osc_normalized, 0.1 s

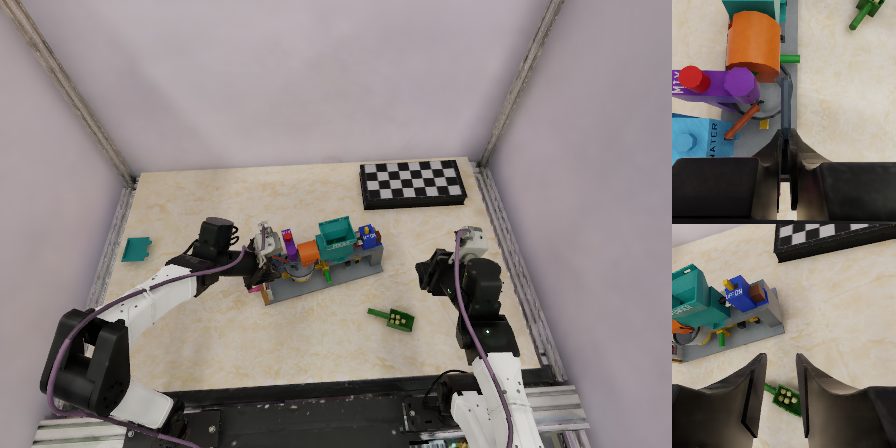R 271 -272 205, 91 18 -38, 5 -95 -32, 32. L 317 74 132, 22 -81 -54, -97 -26 -1, 8. Camera -131 -43 983, 56 -3 -83, -6 -100 0

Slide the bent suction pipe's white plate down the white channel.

[0.000, 0.000, 0.000, -0.006, -0.002, 0.000, 0.28, 0.007, 0.003, -0.011, 0.005, 0.002, 0.001, 1.00]
